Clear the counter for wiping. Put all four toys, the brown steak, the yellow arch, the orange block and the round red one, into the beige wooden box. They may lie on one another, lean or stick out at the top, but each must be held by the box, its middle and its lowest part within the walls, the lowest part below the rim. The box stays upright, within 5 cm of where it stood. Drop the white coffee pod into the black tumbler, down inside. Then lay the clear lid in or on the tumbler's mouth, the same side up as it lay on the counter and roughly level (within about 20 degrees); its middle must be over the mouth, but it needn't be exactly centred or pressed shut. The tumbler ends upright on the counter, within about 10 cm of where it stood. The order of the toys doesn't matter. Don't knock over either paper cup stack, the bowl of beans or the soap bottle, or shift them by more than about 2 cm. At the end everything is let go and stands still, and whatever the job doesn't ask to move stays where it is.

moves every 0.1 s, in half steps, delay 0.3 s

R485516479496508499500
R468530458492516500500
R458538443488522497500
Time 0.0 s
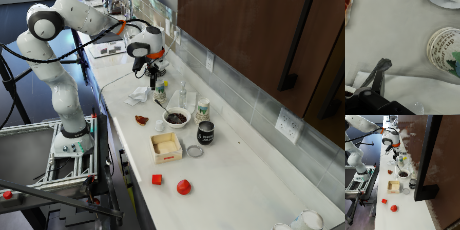C539 R477689552496598519506481598088e377580494

R451540429486528496500
R447538421485530494500
R446534423485528494500
R446538423485528494500
R447542428485526494500
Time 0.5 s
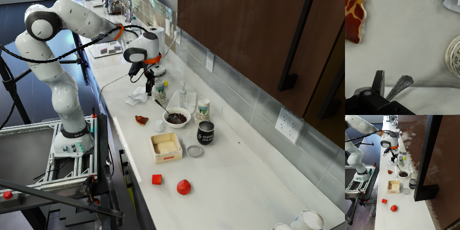C539 R471696545496599515516485598088e374580493

R452542431485526494500
R467530447487518494500
R476526458489514495500
R484524467489512495500
R488526470491510495500
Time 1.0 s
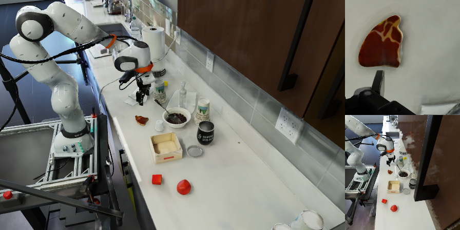C539 R462705534498600508531493595088e367580492

R489524472491510495500
R492522477493508496500
R495518480493506496500
R497516481493506496500
R498516483492506498500
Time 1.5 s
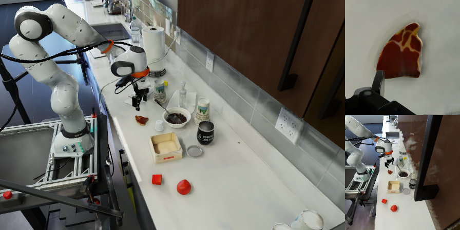C539 R459711530498600504536497593088e366581493

R498518483494506498500
R500516485494504498500
R502512486494504498500
R503508488
R505504491
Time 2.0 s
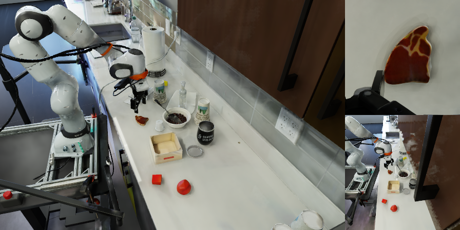C539 R457714528499600502539499592088e366581494

R505502491
R506502491
R506502491
R504502493
R501500496
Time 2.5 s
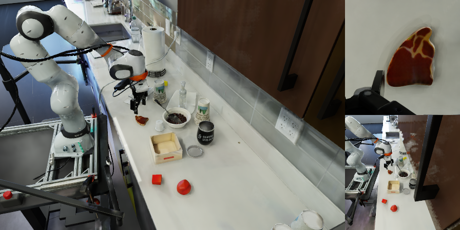C539 R457715528499600501539500592088e367581494

hold
hold
hold
R504524493
R506546487
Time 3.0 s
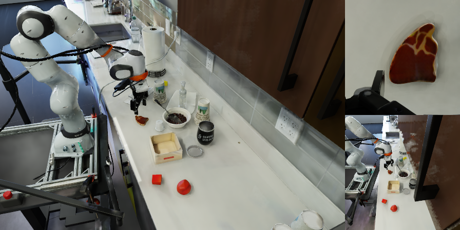C539 R458715527500600500540501592088e368581495

R507560483
R506550487
R504544493
R505538495502500501500
R505534497
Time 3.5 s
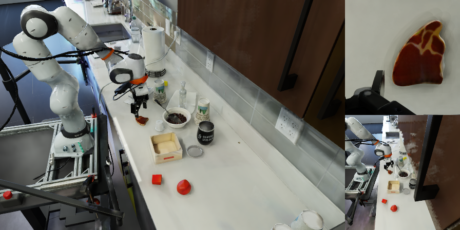C539 R458720525501600499541500591088e371580496

R503530497
R503526497
R503524497
R503522497
R503522497
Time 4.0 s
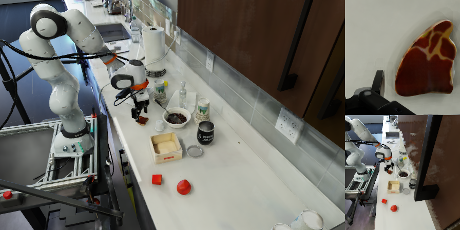C539 R459727524501600500542500591088e379580497

R501520496
R501514498
R501508498
R501504498
hold
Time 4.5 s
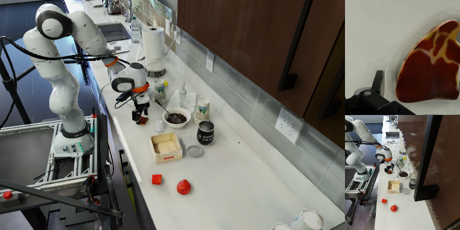C539 R459730523501600500541500591088e384580498

hold
hold
R502500499499500502460
R502500499499500502460
R502500501499500502460
R501500502499500502460
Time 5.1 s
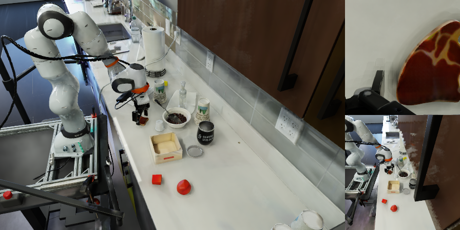C539 R459731523501600500541500591087e385580498

R501498502500500500460
R499498502500500500460
R499498502500500500460
hold
R506464491
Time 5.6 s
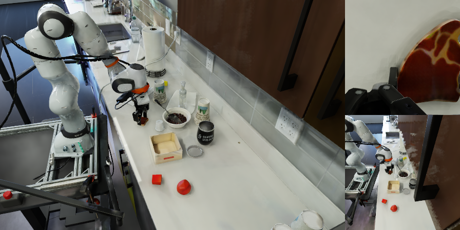C539 R459731523500600500541500591065e385580498

R511428482
R524402457500502500490
R534388435
R536400421502502499490
R536418414
R528440429502500499490
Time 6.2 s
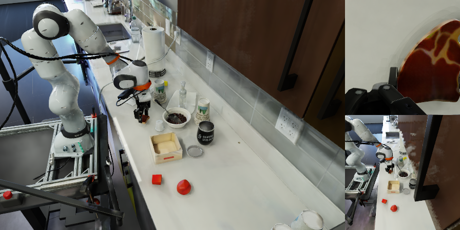C539 R462724521499600499542501591065e381580497

R530458429502500501490
R532468428502500501490
R531476432
R536480427502500501490
R539486426501502502490
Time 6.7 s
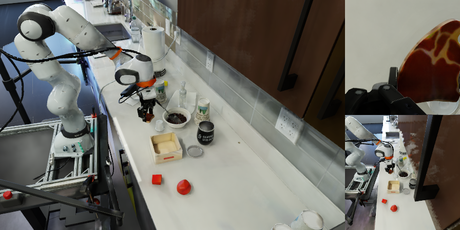C539 R470712507500600500545500589065e373580494

R537490431
R542494429
R545498425501500502490
R541500432
R544502429
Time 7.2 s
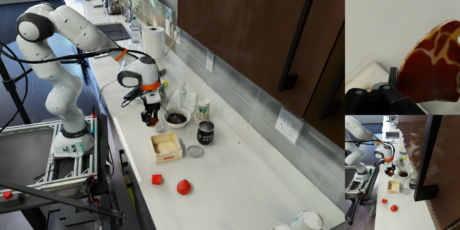C539 R477708493501600499548500588065e375580493

R547502426501500502490
R544502431
R545504427501500502490
R546506423501500502490
R542506431
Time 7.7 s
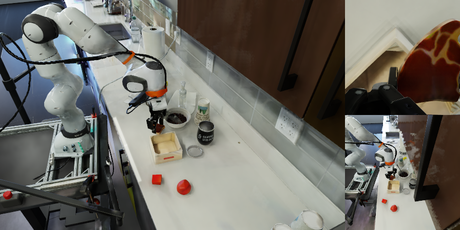C539 R485708479501600499550500587065e383580491

R537532442501500504490
R529552456
R523562469
R520562481
R515556490
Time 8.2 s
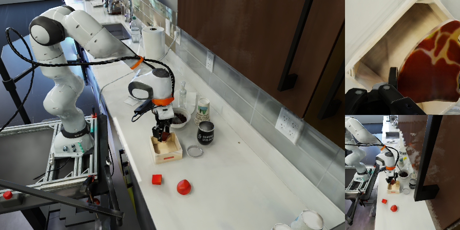C539 R492710466501600499552500586065e393581488

R512546495
R511536497
R509526498
R509522498
R508518500504498495490
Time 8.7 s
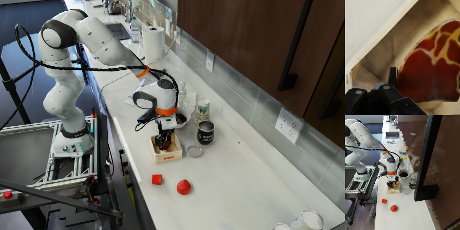C539 R493720463498600499552502586064e402584486

R508518500504498495490
R506520500
R504516501
R504510501
R504506501
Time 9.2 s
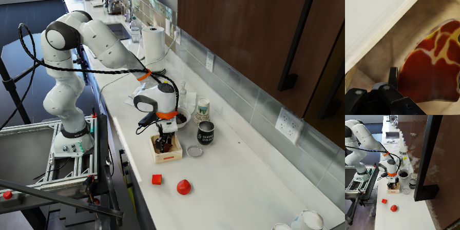C539 R494724463498600499551502586064e406585486

R504502501
hold
hold
hold
hold
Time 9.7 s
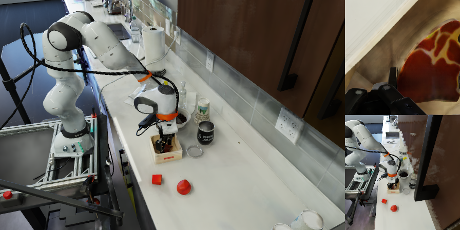C539 R494726463499600499551502586064e407585486

hold
R496502505
R496500505
R499500504
hold
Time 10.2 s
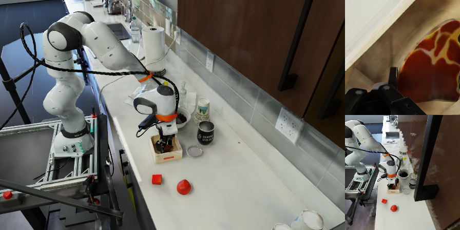C539 R495726463500600500551500586064e407586485

hold
hold
hold
R500498500500500500514
R499498502500500500511
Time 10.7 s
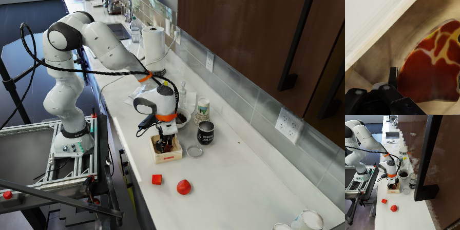C539 R495726463500600500551500586064e407586486

R499498502500500500511
hold
hold
hold
R498458499
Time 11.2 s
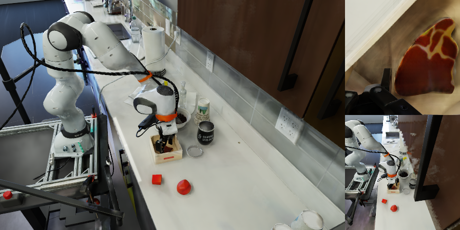C539 R495726463500600500551500586076e407585486

R499418498
R493402479499516502500
R486396461499528502500
R478426442499542504500
R473458431499548504500
R471482424498552506500
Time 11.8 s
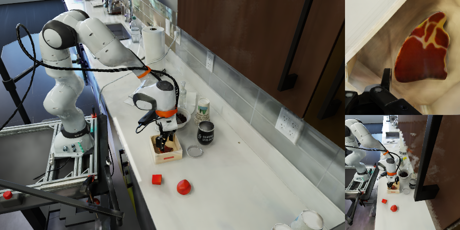C539 R495718462501600501553499585075e402584486

R472496420498552506500
R474498420498554508500
R476498421498554508500
R478498421498554508500
R480498420498554508500
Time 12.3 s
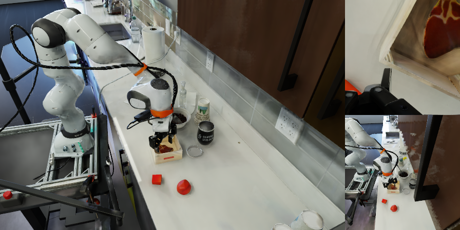C539 R492711451503600501576497565075e396582485

R482500421498554508500
R483502419498554508500
R488504439498538508500
R489506443498536508500
R489506447500534508500
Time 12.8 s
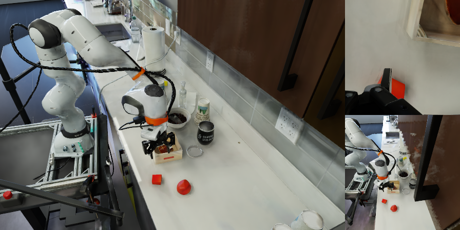C539 R488710438503600501593497536075e396582483

R489506447500534508500
R493504457500524508500
R494504461500522506500
R495504465500520506500
R494504467500520506500
